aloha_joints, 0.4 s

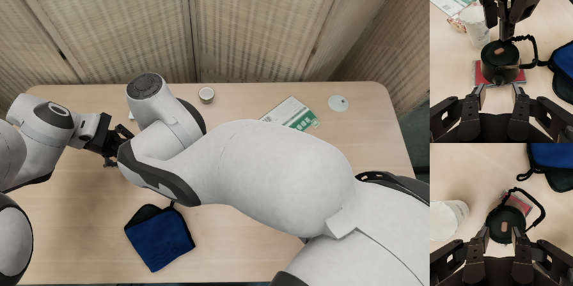R joints 21 23 14 -112 -8 135 146, 510 98 132, 0 0 -100, -47 88 0, 33. L joints 7 26 4 -118 -49 114 98, 527 204 99, -11 -70 -70, -99 16 -1, 38. Camera 185 -21 878, 43 -2 -90, -5 -100 0
[0.123, 0.445, 0.066, -2.063, -0.857, 1.986, 1.717, 0.44, 0.371, 0.407, 0.245, -1.956, -0.135, 2.351, 2.553, 0.39]

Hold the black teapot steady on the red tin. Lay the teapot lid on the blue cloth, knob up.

[0.136, 0.460, 0.053, -2.047, -0.839, 1.989, 1.713, 0.45, 0.370, 0.440, 0.250, -1.921, -0.148, 2.343, 2.570, 0.39]
